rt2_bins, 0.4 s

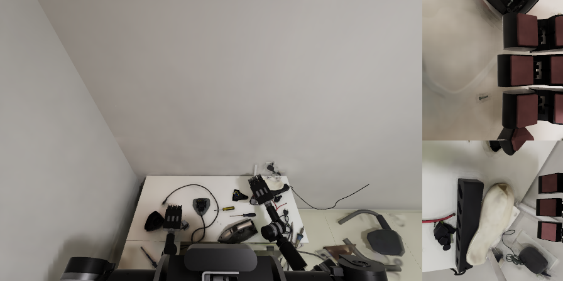R 621 -274 147, 41 72 -57, 89 -45 7, 66, tips -27 91 162, -18 158 184, -23 181 160, -21 200 131. L 451 254 42, 46 -72 -52, -66 -67 33, 0, tips -16 -101 153, -21 -87 110, -30 -106 88, -27 -125 64. Camera -51 12 1410, 68 2 -73, 1 -100 -2

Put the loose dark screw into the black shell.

0 128 128 128 128 128 128 113 128 128 128 128 128 128 128 128 128 128 128 128 128 136 104 129 128 128 255 128 128 128 127 127 129 128 128 128 128 128 128
